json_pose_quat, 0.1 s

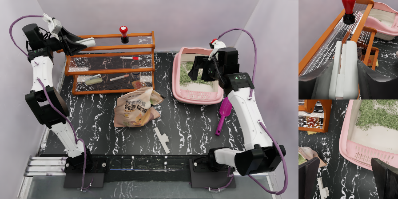R 341 -221 300, 77 27 -58, 18 -96 -21, 87. L 481 314 347, 40 -92 -1, -92 -40 -2, 37. Camera -181 8 963, 50 0 -86, 0 -100 0
{"right": {"position": [0.341, -0.221, 0.300], "rotation": [0.136, -0.887, -0.032, -0.439], "gripper": 0.087}, "left": {"position": [0.481, 0.314, 0.347], "rotation": [0.379, 0.590, -0.394, 0.594], "gripper": 0.037}}

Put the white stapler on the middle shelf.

{"left": {"position": [0.419, 0.314, 0.351], "rotation": [0.313, 0.584, -0.388, 0.640], "gripper": 0.027}}
